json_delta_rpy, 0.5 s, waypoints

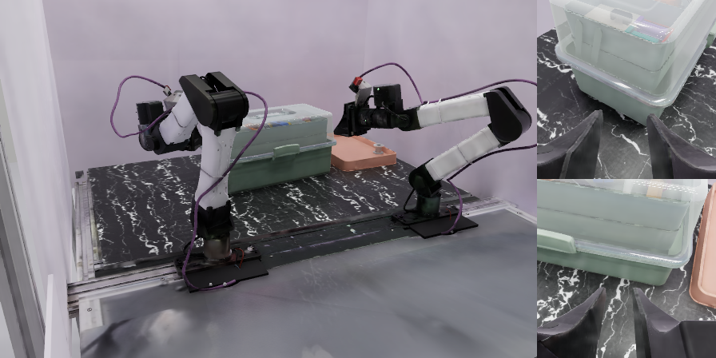R 286 -182 197, 93 33 -17, 33 -94 1, 25. L 345 262 200, 62 -78 -5, -78 -62 0, 40. Camera -919 553 583, 86 -35 -37, -38 -93 0

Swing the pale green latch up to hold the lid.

{"right": {"position": {"x": 82.1, "y": -112.4, "z": -11.3}, "rotation": {"roll": -3.5, "pitch": 3.5, "yaw": 14.8}, "grip": 0.00}, "left": {"position": {"x": 25.8, "y": -14.0, "z": -28.7}, "rotation": {"roll": 1.2, "pitch": 0.9, "yaw": -0.6}, "grip": 0.24}}
